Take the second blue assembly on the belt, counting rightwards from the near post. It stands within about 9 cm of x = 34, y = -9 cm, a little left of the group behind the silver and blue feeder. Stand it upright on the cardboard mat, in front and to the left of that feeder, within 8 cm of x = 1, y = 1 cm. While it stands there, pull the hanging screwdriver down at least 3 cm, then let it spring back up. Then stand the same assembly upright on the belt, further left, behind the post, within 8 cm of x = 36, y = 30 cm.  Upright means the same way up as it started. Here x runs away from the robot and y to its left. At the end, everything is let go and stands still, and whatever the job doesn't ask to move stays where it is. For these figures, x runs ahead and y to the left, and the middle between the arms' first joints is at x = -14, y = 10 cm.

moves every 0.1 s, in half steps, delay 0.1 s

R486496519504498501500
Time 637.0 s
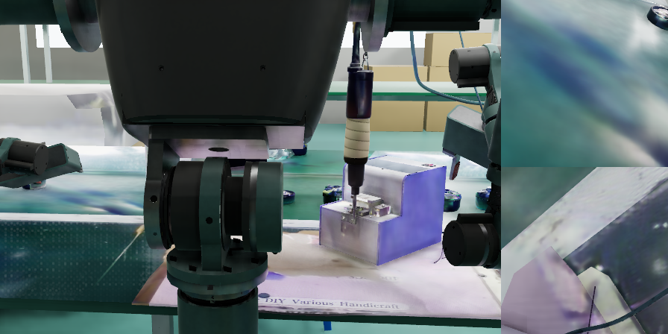C512 R606568515509584554572532438086e589565432 L396570558508535593596474502086e394558418

R474490538510498500500 L500496500
R461488553514494501500 L500496500
R452486566517492500500
R444484576518492499500
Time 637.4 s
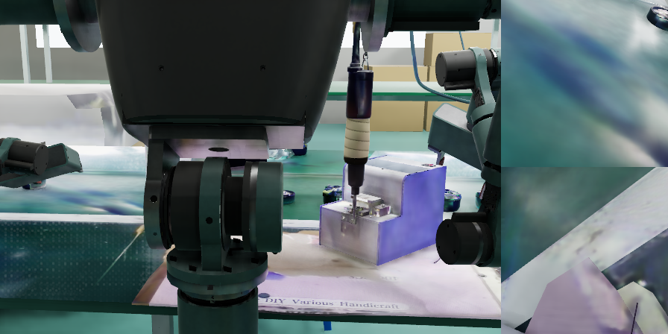C512 R599567524507580560574536443086e586565434 L396570558508535593596474502086e394558418

R437482583520490497500
R432480582520486497500
R432480582521484495500
R432480579520484493500
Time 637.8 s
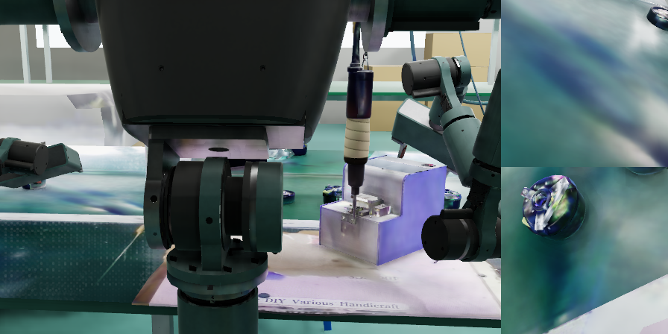C512 R587564539503572569579541454086e582565438 L396570558508535593596474502086e394558418

R430478578519482491500
R428478574519478487500
R428478571520476483500
R428480561518472479500
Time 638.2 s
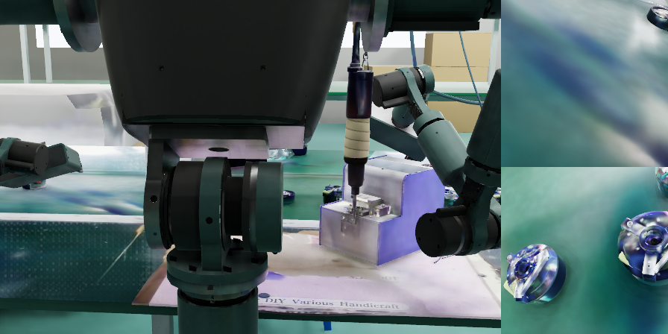C512 R571560556497562579588540473086e581564445 L396570558508535593596474502086e394558418

R430478555516468475500
R436482543511466471500
R443484530508464469500
R457494518498464466500
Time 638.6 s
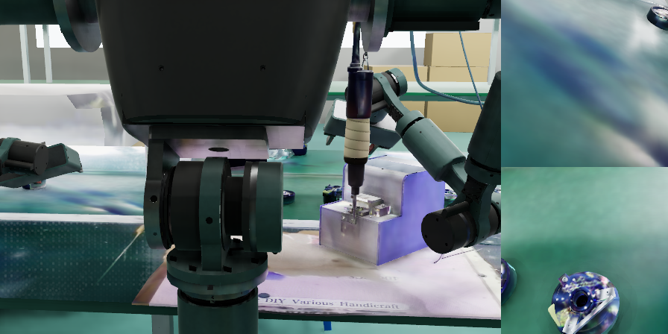C512 R555557568488555583597523499086e584563454 L396570558508535593596474502086e394558418

R467502511489464465500
R490520510473470473500e555458600
R512538511458480479500e557444611
R522546511463492486500
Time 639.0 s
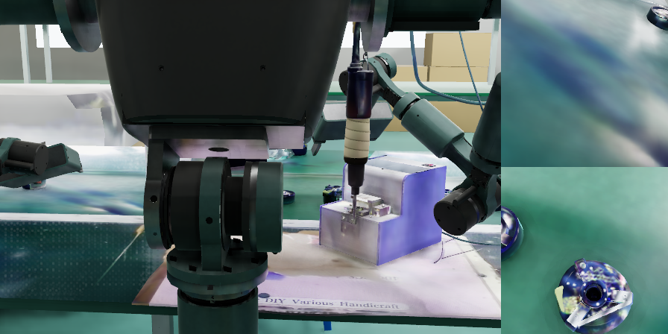C512 R547562571482571568596499527086e593556472 L396570558508535593596474502086e394558418

R520552510472500494500
R511544505484500498500e519486519
R502528504494500501500e525492506
R500512503
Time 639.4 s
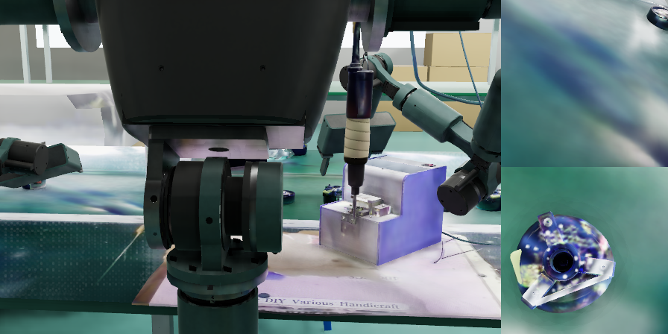C512 R552572572486584553596499528086e597550482 L396570558508535593596474502086e394558418

hold
R498494503
R496494502
hold
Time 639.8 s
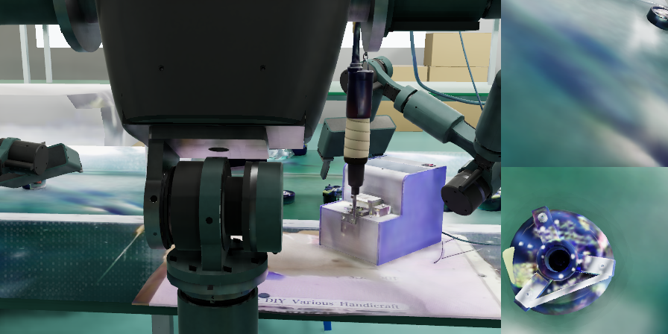C512 R552574572486584552596499528086e599550482 L396570558508535593596474502086e394558418

hold
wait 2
R496512499
R491524498500496500500
R487534498500494500500
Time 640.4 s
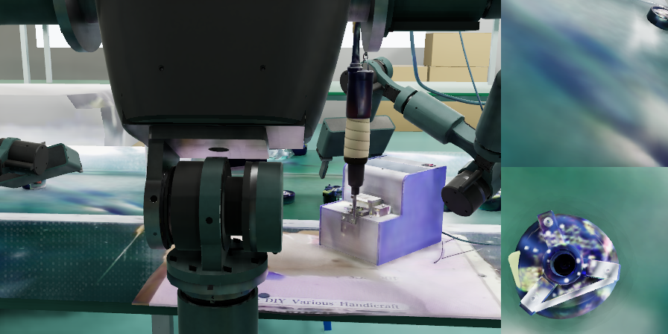C512 R551575572484584553596500529086e599550482 L396570558508535593596474502086e394558418

R486542499498494499500e518498496
R488546503e519496501
R491544508500498500500
R492534507
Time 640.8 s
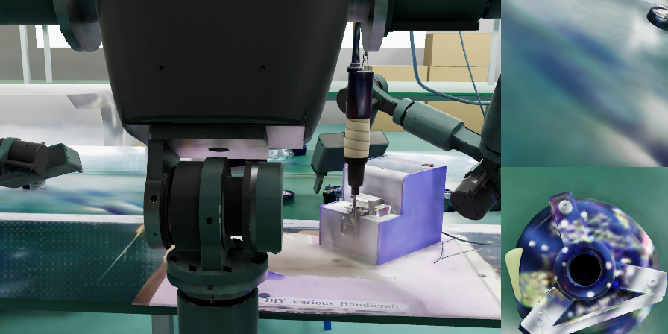C512 R548584573483584551595500532086e601551481 L396570558508535593596474502086e394558418

R496524505
R498510503e510494507
Re510494507
hold
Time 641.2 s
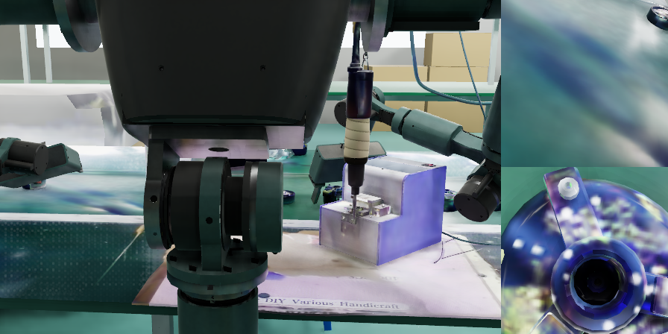C512 R547589573483584551595499532086e601551480 L396570558508535593596474502086e394558418

hold
hold
R500500500500498500460
R500500500500498500460
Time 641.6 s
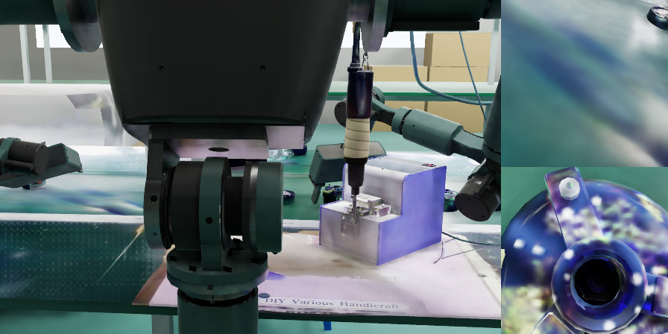C512 R547589573483584551594499533078e602550481 L396570558508535593596474502086e394558418

R500500500500500500464
R500500500500500500471
R500500500500500500471
R500500500500500500471
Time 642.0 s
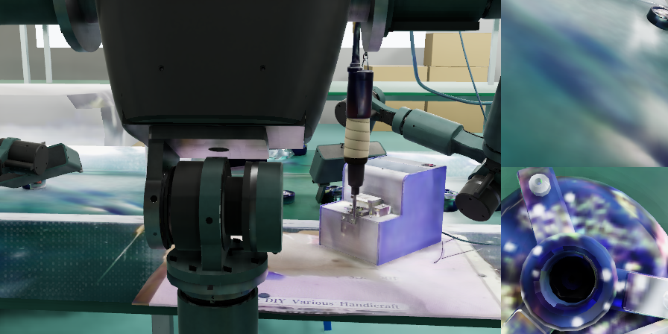C512 R547589573483584551594499533065e602550481 L396570558508535593596474502086e394558418

R499482502502500501490
R497464500502502504490
R489440502506508512490
R480424503513514519490
R475412504520520527490
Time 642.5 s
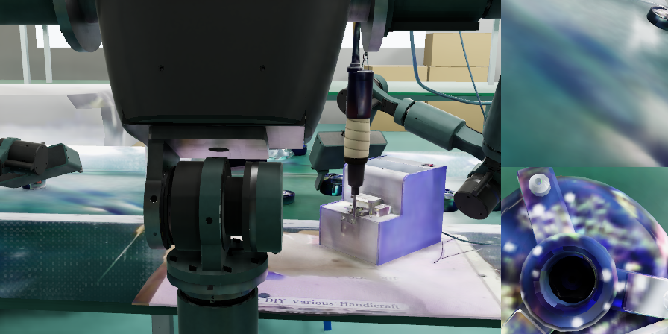C512 R546579574480581555596504529065e602550481 L396570558508535593596474502086e394558418

R470404503521524533490
R475406504522526538490
R478410503522526544490e453530456
R489420502520528544490e446530448
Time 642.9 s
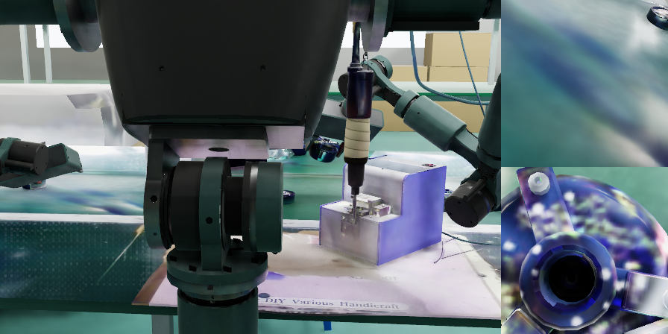C512 R541561575474567570596522515065e598554477 L396570558508535593596474502086e394558418

R498428503518532546490
R516446502515532543490
R533462499512532541490
R556482499508534536490
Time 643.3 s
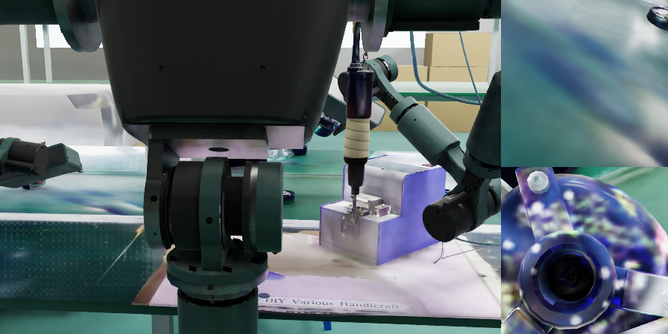C512 R541544576473544586583556497065e587560464 L396570558508535593596474502086e394558418

R568496495505534531490
R582512486502534524490
R591520480504532518490
R594526470504528508490
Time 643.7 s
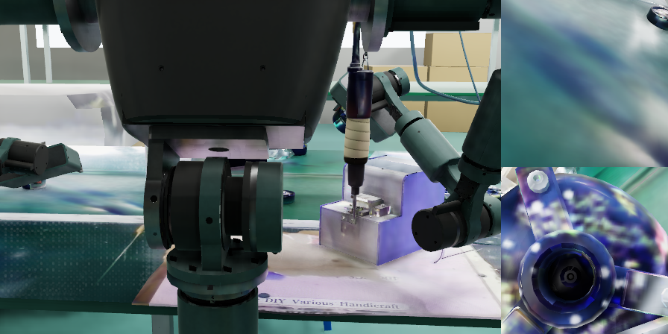C512 R557544574488535593565573481065e581563450 L396570558508535593596474502086e394558418

R597530459502526501490
R595526445502522494490
R590522435501516486490
R581518423499510477490
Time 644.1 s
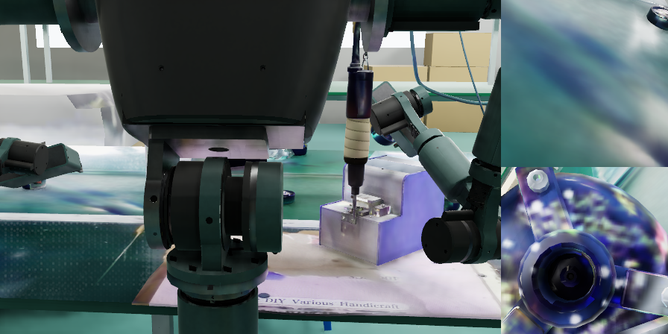C512 R577549564505533594561573471064e582564434 L396570558508535593596474502086e394558418

R575512414497506473490
R566508407495502469490
R558504401492498467490
R548502397489494467490
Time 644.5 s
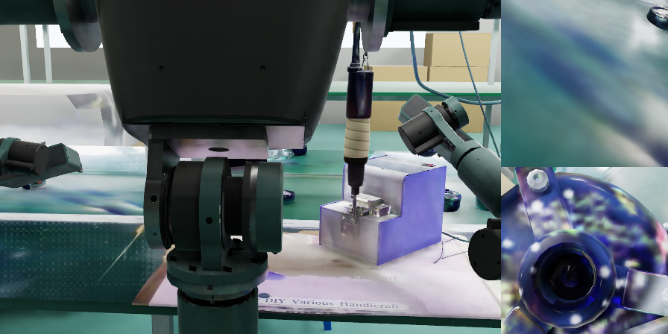C512 R593551545516532593574558467064e590560412 L396570558508535593596474502086e394558418

R540500395488492466490
R531502394485488467490
R523502391482486470490
R514504389480484473490
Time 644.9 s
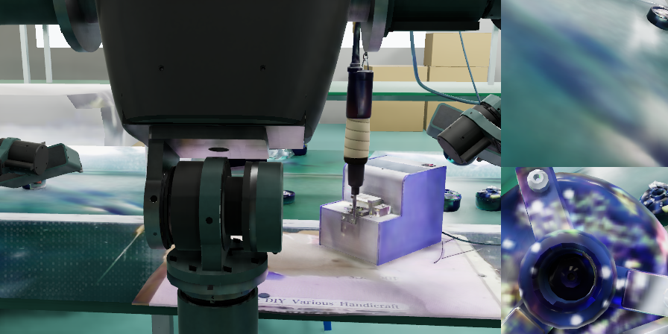C512 R602550522518537591589534469064e601545387 L396570558508535593596474502086e394558418

R507508389478480476490
R496514390476478482490
R486518391472478487490
R474526397471476496490
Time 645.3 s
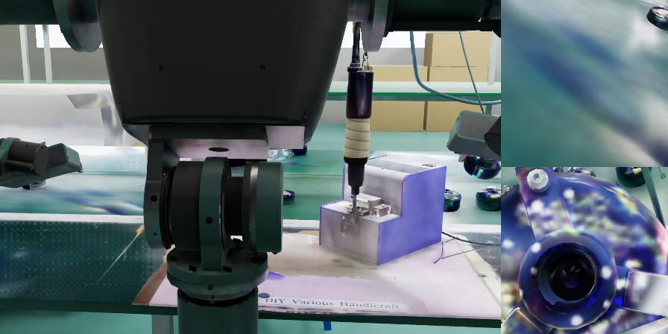C512 R602552498510550586597516479064e608513364 L396570558508535593596474502086e394558418

R465532400468476504490
R451536407467476511490
R441540415467476515490
R433540426469478519490
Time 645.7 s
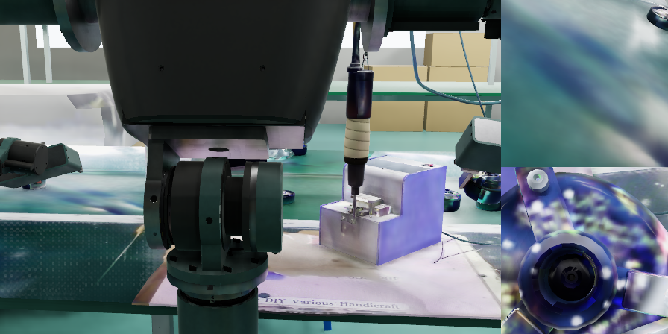C512 R593559477493568573598516494064e614481359 L396570558508535593596474502086e394558418

R425542433469478522490
R417542441470478520490
R411542449472478522490
R403538463479478519490
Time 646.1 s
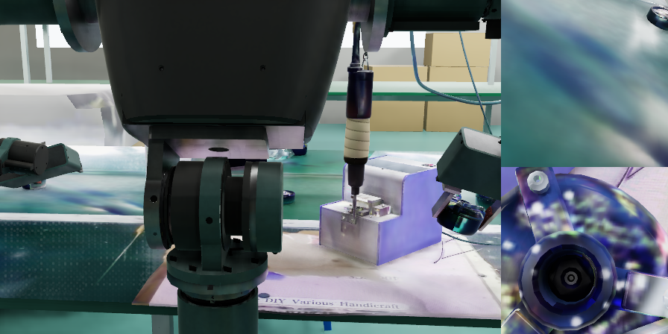C512 R576568463471580552595532504064e632480369 L396570558508535593596474502086e394558418

R399534473483476513490
R394526489492474504490
R392522502501474498490
R391514517510474490490
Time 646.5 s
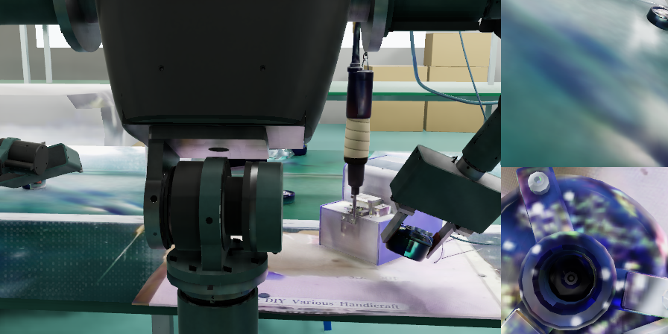C512 R554575457458583536591538519065e636511380 L396570558508535593596474502086e394558418

R391508527519472481490
R397508536523474475490
R403510541525476469490
R424518539523480472490
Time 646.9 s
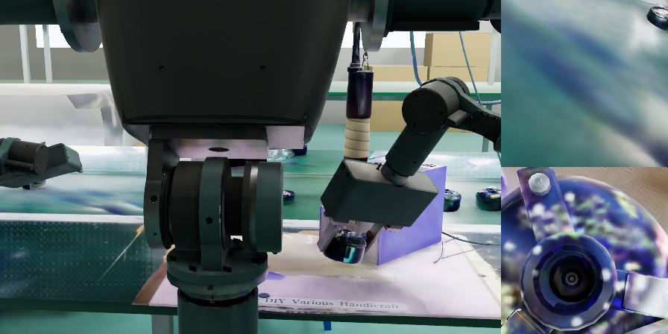C512 R534578462462584538589523539064e611540385 L396570558508535593596474502086e394558418

R444528533518484479490e446552560
R469528519511490485490e485536551
R486522509508496493490
R494520505
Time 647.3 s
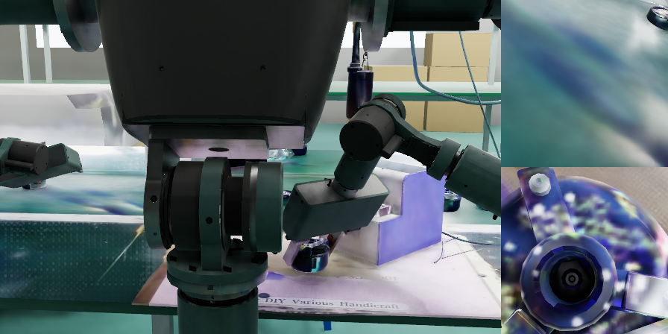C512 R521584468472584545585501552065e597552396 L396570558508535593596474502086e394558418

R498516503
R499508502e507508518
Re504508515
hold
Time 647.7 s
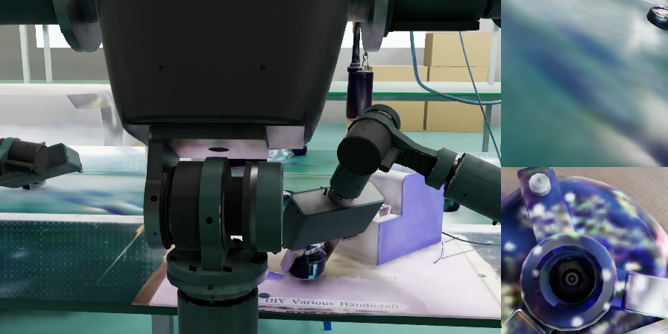C512 R521587469472584547585499552065e598553399 L396570558508535593596474502086e394558418

hold
hold
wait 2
R500500500500500500522
R500500500500500500522
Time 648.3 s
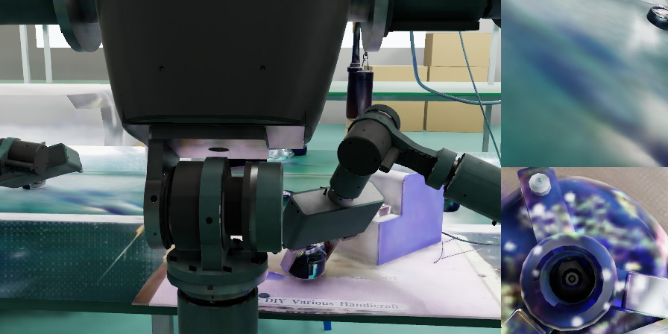C512 R521587469472584547585499552065e599553399 L396570558508535593596474502086e394558418

R500500500500500500514
hold
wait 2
R504488495
R507476490
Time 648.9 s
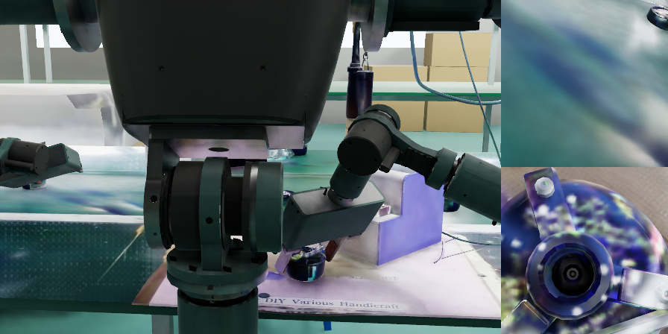C512 R521586469472584547585499552086e599553399 L396570558508535593596474502086e394558418

R516460485512502501500
R525446479522506504500e553474475
R540430480531506512500e597458477
R549418484540506520500
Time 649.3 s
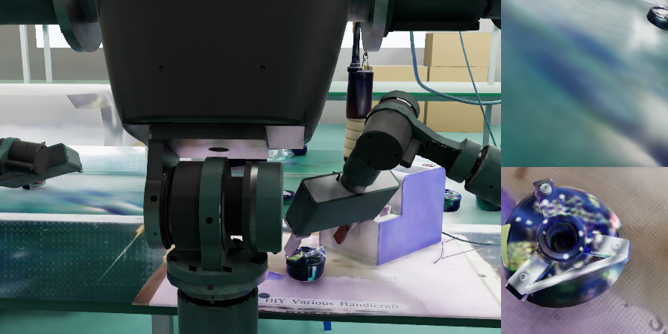C512 R525576465471577557587496549086e607548395 L396570558508535593596474502086e394558418

R553412482541504518500
R553408482539502518500
R552406483536502519500
R550402482534502518500
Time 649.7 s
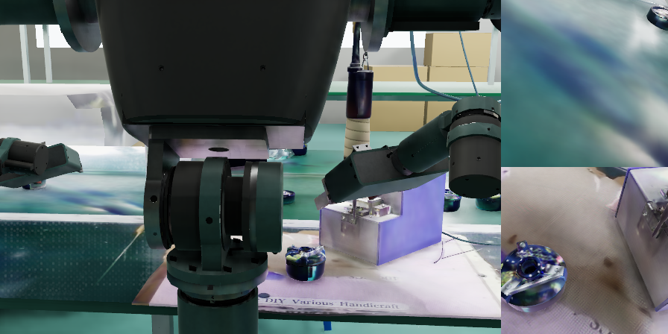C512 R535558463465554576590497544086e630536394 L396570558508535593596474502086e394558418

R542414484530502517500
R538424486527502515500
R530442490520500510500
R520460493512500507500
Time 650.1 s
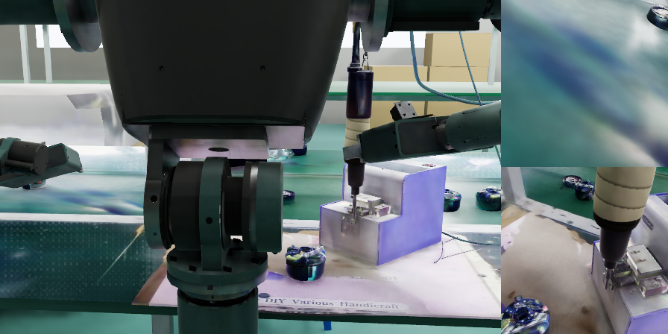C512 R545537459460528587591499542086e646525399 L396570558508535593596474502086e394558418

R510480497508500503500
R503496500
hold
hold
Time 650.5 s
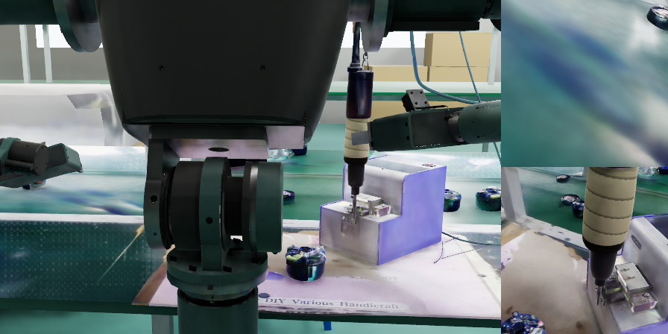C512 R547533458459523588591499542086e649522401 L396570558508535593596474502086e394558418

hold
R497500510500500500489
R496502522500500500489
R492504541
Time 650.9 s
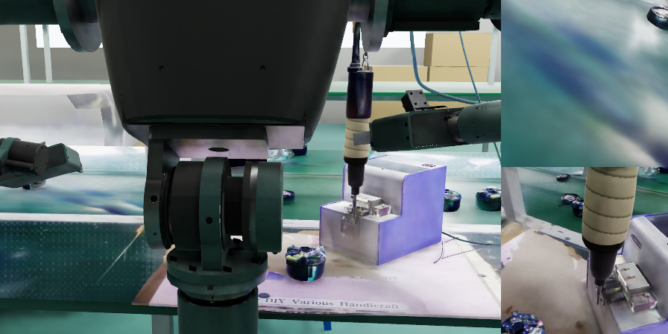C512 R547534459459523588591500542077e649523401 L396570558508535593596474502086e394558418

R491504556
R489504562
R487508562
R483508560500500500480
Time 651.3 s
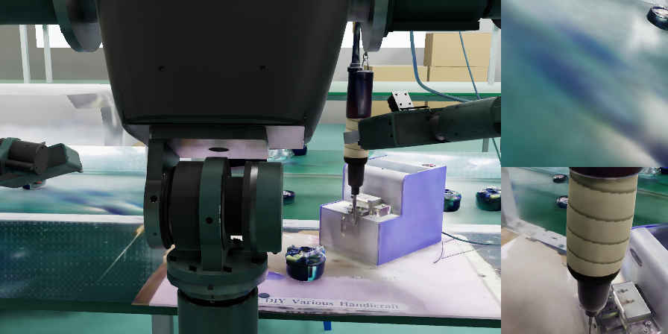C512 R544535471459523588591499542075e646528404 L396570558508535593596474502086e394558418

R481508556500500500480
R485508541499500502493
R490506527
R495502514500500500469
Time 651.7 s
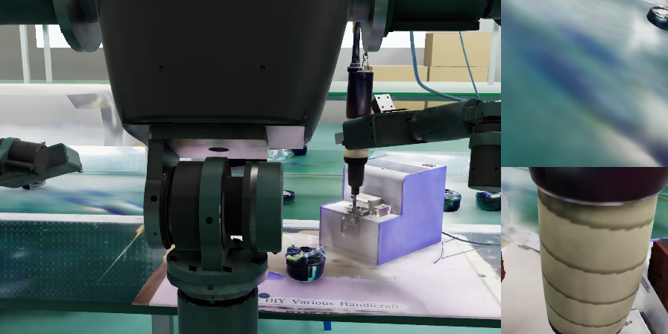C512 R541537482459524588591500542057e642535407 L396570558508535593596474502086e394558418

R499500504501500498469
R500500500501500498484
R500500500500500500489
R500500500500500500489
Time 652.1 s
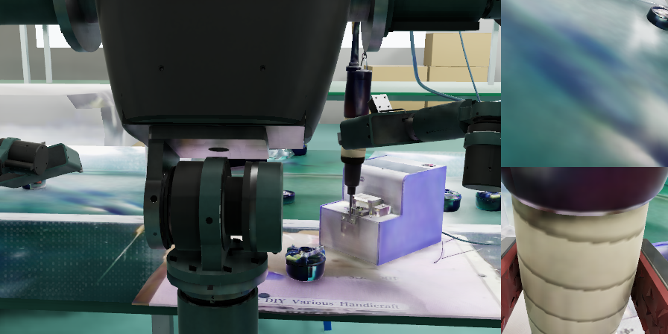C512 R541537483459524588591500542037e641537408 L396570558508535593596474502086e394558418

R500500500500500500489
R498512499
R498524499
R498536499499500502490
R497546498
R497540498499500502490
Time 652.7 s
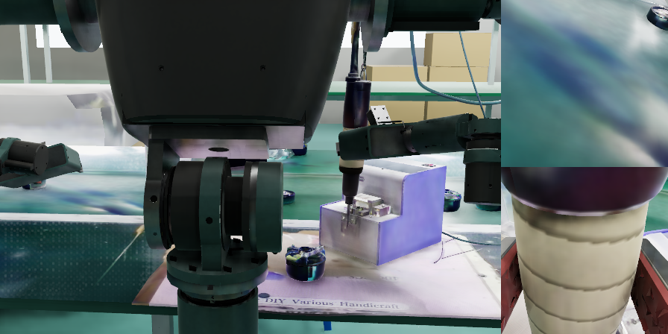C512 R540543482459523588591501542037e641537409 L396570558508535593596474502086e394558418

R498530499
R500514500
hold
hold
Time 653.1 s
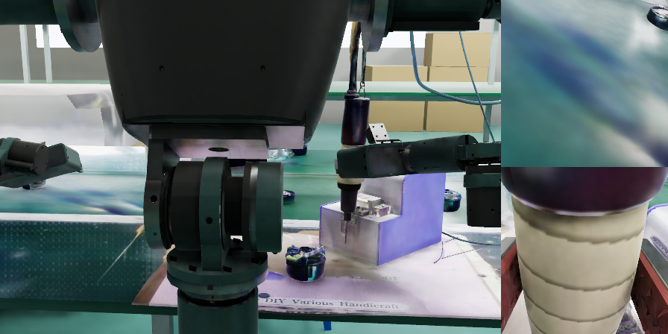C512 R540548482458524588591502542037e642537411 L396570558508535593596474502086e394558418

hold
R500500500499500502540 L513500489496504509500
R500500500499500502540 L527500480491510518500
R500500500500500500535 L541498471485516527500
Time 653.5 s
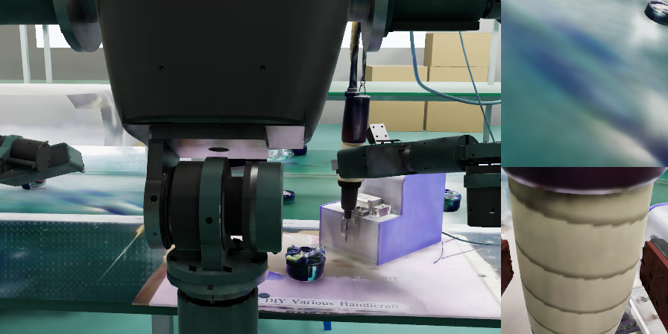C512 R540548482458524588591502542059e642537411 L398570556508537592598478500086e394558418

R500500500500500500517 L552498463481520533500
L564498453478526536500
L575498446473532540500
R504498491 L577498442471538536500
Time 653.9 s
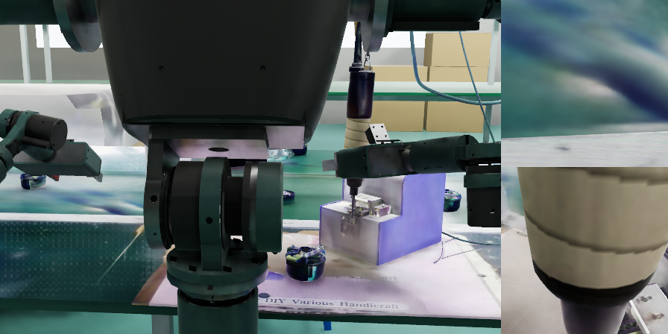C512 R540548482458524588591502542085e642537411 L411570547512554583599503484086e394560421

R509494482 L577496442472542532500
R516490465 L577500440471546523500
R524488451 L577498440468546516500
R526488445 L575498438468548506500
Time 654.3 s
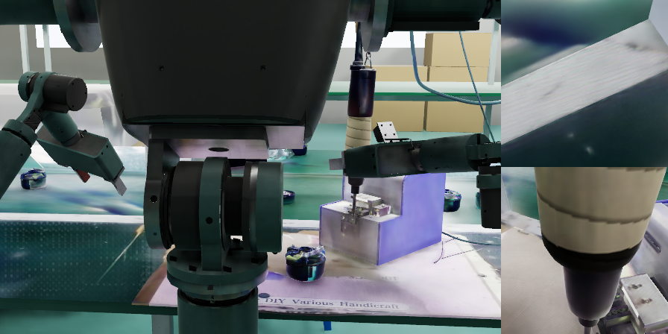C512 R543547477459523588591502542085e645533409 L428571533522576562585516450086e398565436

R526486445 L573498437467548498500e561504579
R520490460 L577496435468548494500e573496563
R512496474 L583494437470546490500
R505498486 L588492438478550493500
